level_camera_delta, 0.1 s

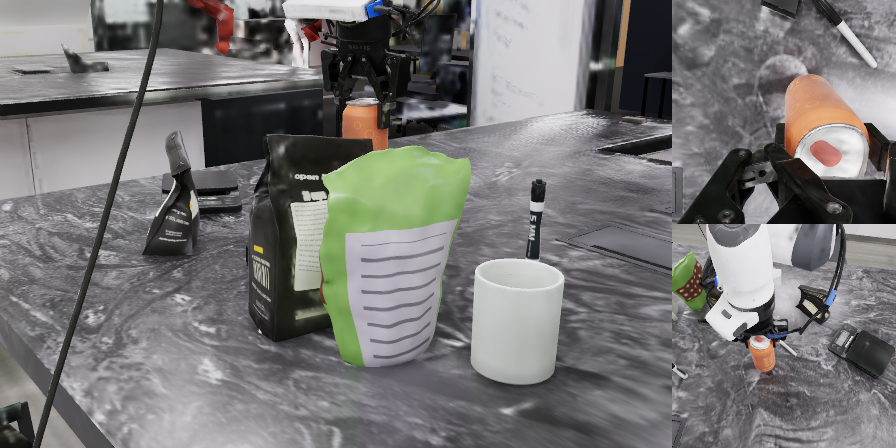R 40 185 1076, 1 100 2, -76 -1 65, 66. Camera 354, 0 30 95, 100 0 0

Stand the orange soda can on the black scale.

R455471525498501501460
